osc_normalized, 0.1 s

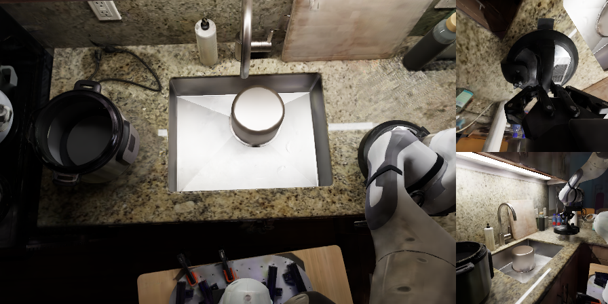R 358 -517 158, 17 -23 -96, 83 55 2, 23. Camera 242 4 989, 23 -4 -97, -15 -99 0

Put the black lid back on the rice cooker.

[0.000, 0.000, -0.004, 0.000, 0.000, 0.000, 1.00]
